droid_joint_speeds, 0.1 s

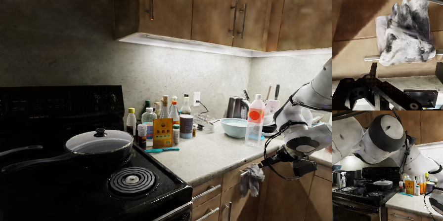R joints -26 54 -17 -90 101 153 -109, 598 -496 -34, 65 -14 -74, 22 98 1, 88. Camera 275 438 409, 75 -63 -20, -63 -77 3

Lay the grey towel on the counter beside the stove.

[-0.10, 0.23, 0.05, 0.23, 0.06, -0.17, -0.23, 0.00]
